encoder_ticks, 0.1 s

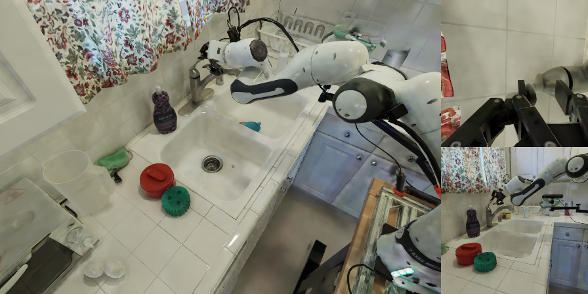R joints -24 62 10 -58 -34 181 -75, 929 -258 246, 85 -22 -48, -50 -3 -87, 39. Camera 344 476 766, 36 -54 -76, -83 -56 0
1776,2749,2157,1385,1662,4111,1199,39

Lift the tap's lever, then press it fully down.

1782,2743,2127,1350,1655,4119,1227,39
